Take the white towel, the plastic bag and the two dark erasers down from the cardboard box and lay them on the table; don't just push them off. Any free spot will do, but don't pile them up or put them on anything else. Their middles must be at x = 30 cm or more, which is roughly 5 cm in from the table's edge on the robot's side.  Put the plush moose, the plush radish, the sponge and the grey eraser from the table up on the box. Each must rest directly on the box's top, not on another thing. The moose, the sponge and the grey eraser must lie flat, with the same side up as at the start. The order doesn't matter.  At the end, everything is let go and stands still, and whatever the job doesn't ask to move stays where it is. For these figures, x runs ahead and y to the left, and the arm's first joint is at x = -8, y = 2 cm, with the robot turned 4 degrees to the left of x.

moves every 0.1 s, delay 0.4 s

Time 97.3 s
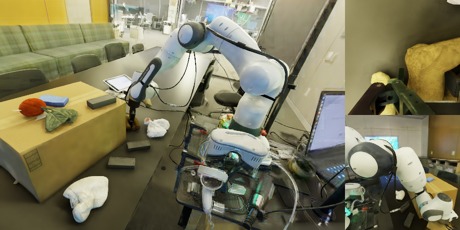C531 R451666487486599495523498403047e531519453

R498497505501497499460
R499486504
R500462506500497499490
R501439508500496499490
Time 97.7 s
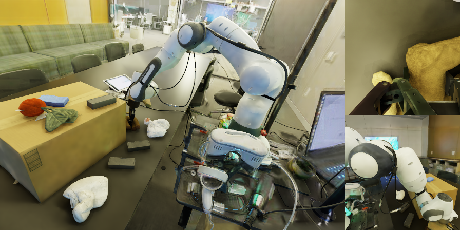C531 R450666488486599495524499403045e531519453

R501424512500495499490
R503416512499494499490
R508430505498494498490
R512446498497495498490
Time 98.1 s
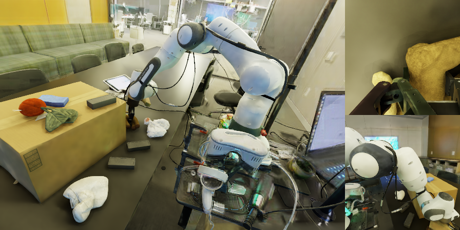C531 R448662490485599497527501404045e531517452

R514468491497497498490
R513482488497498499490
R512490487497499499490
R511491487497499499490
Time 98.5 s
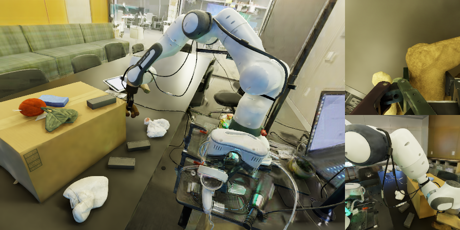C531 R445642497486599498532502405045e534508451

R510489489
R509488490
R509489492
R508491493
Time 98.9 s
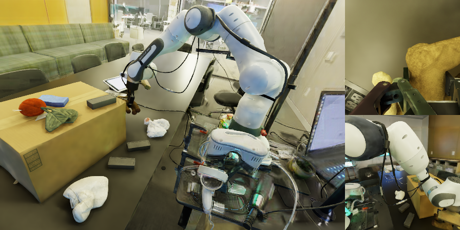C531 R446641496487599497533502406045e535504451

R506495495
R503499496
R500501498
R498503499
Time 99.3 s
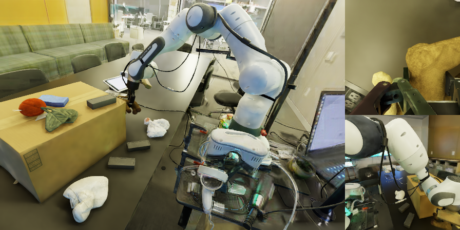C531 R448638495487599496534500406045e536502451

R497502501
R497502502
R497502502
R497502502
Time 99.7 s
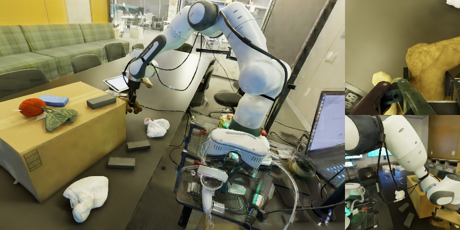C531 R449638494488599495534499406045e537500451

R497502502
R497502502
R497502502
R495490504501499501490
R494479506501498501490
R490455508500495501490
R489433509500493500490
R485415507500491499490
R483406504500490499490
R476409493500490499490
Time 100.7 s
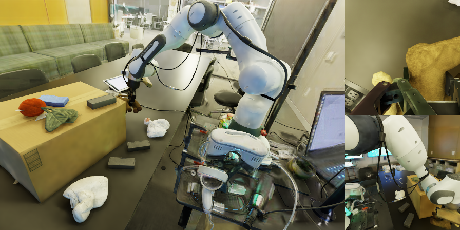C531 R447634495487599495535500406045e538498450

R470415483499490499490
R460431469499490499490
R452444459500490499490
R445462450500490499490
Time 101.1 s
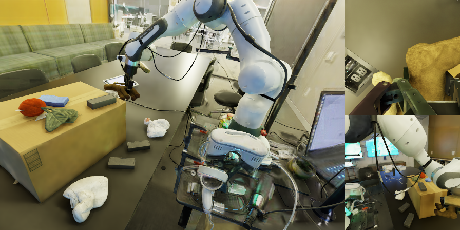C531 R440609496487599494544501410045e540491447

R442475444501490499490
R439487443501491499490
R437496445501492499490
R437510449501493499490
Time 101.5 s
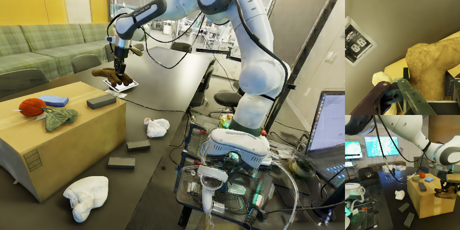C531 R427588484487599492554500416045e538487440

R438520452502494499490
R451535469502497499490
R463546483502499499490
R478546501502502499490
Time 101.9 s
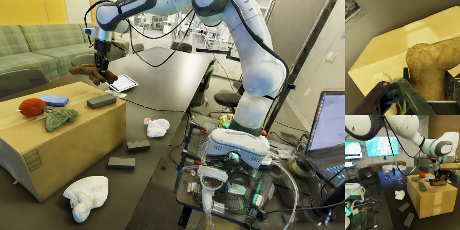C531 R410583462488599489566500424045e530491434

R488540512502504499490
R492528517503504499490
R493518516504504500490
R493510513504503500514
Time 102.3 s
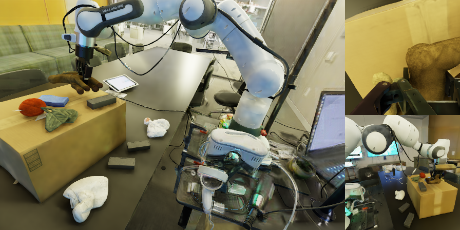C531 R398593449489599487571499429045e521502430

R494505511504503500512
R494504511504503500512
R495504510504503500506
R496505510504503500500
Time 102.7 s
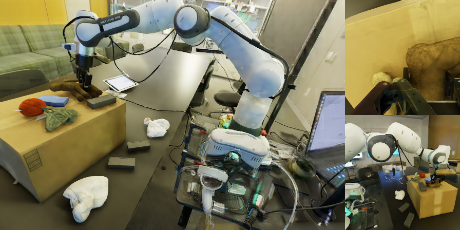C531 R398600450490599487570497428045e519508431

R497506510504503500500
R497506509504503500500
R497505506503502500500
R497503503
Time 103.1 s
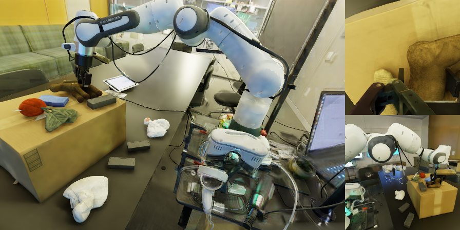C531 R397599451490599487570498428057e518509430

R498501501
hold
hold
hold
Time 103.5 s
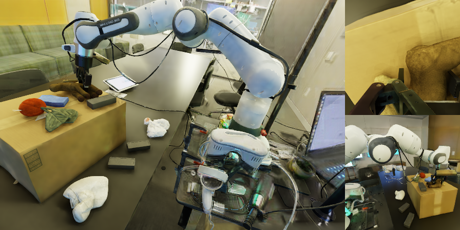C531 R397601453490599491568500427057e518510430

hold
hold
hold
hold
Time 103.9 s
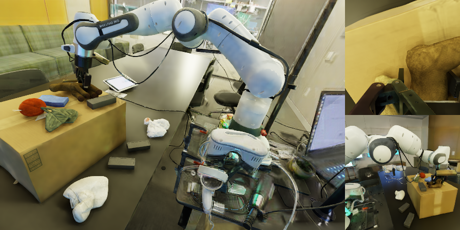C531 R396601453490599491568501427057e518510430

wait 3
R502489501
R503478502
R507456503
R511437504
R525424495498500498514
R536419485498500498514
R544428477497500497521
R550439473497499496513
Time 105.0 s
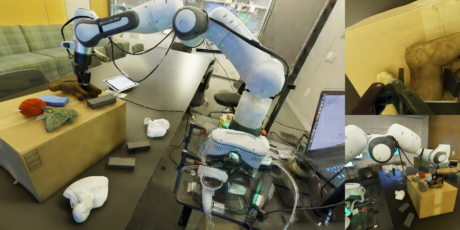C531 R395594455488599493568503427057e519506430

R547457475497499496514
R542472479497500496507
R533487484498500496500
R525496488498500497500
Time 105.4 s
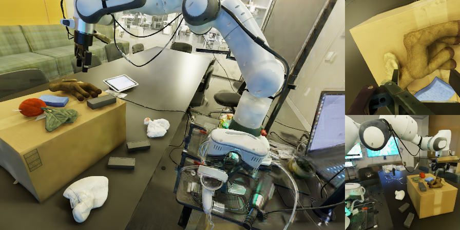C531 R400570453486599493568504427077e525494429

R519500489497500497500
R514501491497500498500
R512500491497500499500
R510498492
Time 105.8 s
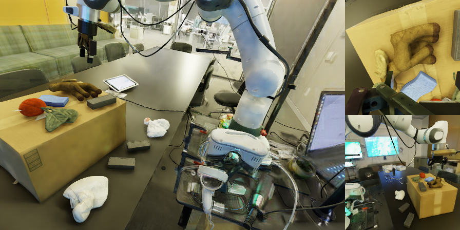C531 R407563450488599493568503427085e531484427

R509497493
R506497496
R503498498
hold
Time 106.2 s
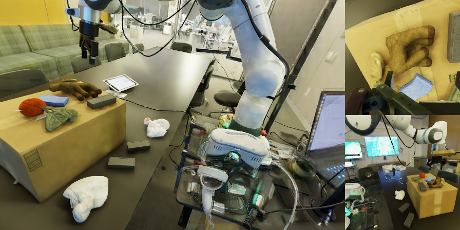C531 R409564449489599492568501427085e533482427

hold
R497501500
R497501501
R497501501
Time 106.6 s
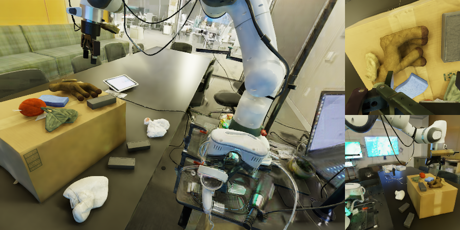C531 R411563448490599491568500427085e534481426

R498501501
R498501501
R498501501
R498501501
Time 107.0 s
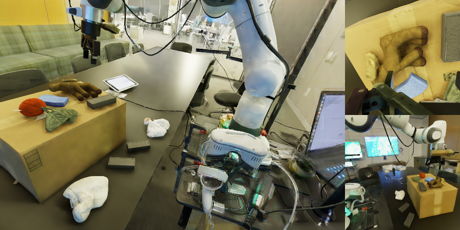C531 R411563448489599491568500427085e535480426

R498501501
hold
hold
hold
R498501500
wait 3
R498499500
R498499500
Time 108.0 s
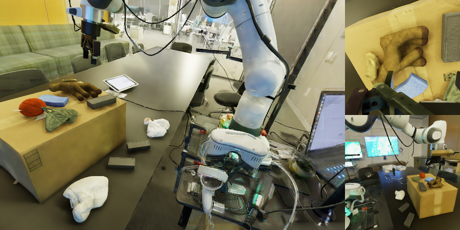C531 R411564448489599491568500427085e534481426

hold
hold
hold
hold
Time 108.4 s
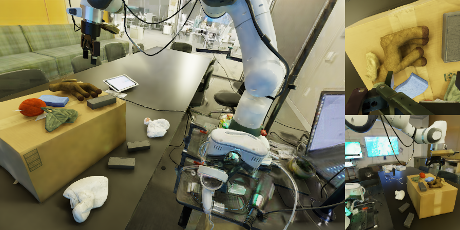C531 R411564448489599491568500427085e534481426

done
